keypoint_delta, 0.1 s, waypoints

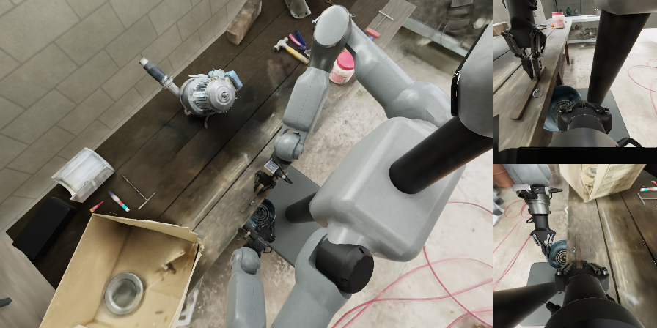R 42 939 151, -32 87 -38, -77 -1 63, 18. L 121 1013 36, 45 70 55, 77 0 -64, 5. Camera 956, 0 96 29, 100 0 0

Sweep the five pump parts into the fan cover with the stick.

R525500480487500510515500487 L500500500496500503504500496
